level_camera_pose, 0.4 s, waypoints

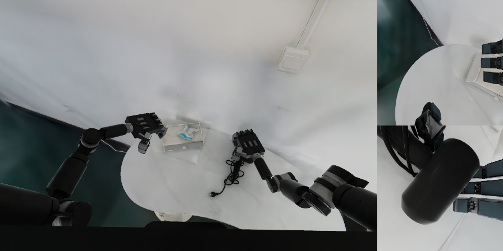R 294 908 559, -1 100 -1, -45 -2 -89, 35, tips -110 -50 141, -122 -125 123, -88 -135 129, -52 -136 121. L -206 773 521, -41 90 -15, 14 22 96, 114, tips -111 42 144, -160 173 125, -135 195 128, -108 214 120. Base. Camera 958, 1 77 64, 100 -2 0
R573727390499600499455498411035t500500500i500500500m500500500r500500500 L448693380459590485514522596114t500500500i500500500m500500500r500500500 B500500500

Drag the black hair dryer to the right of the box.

R574728390498600499455499411032r500501500 Lt501501500
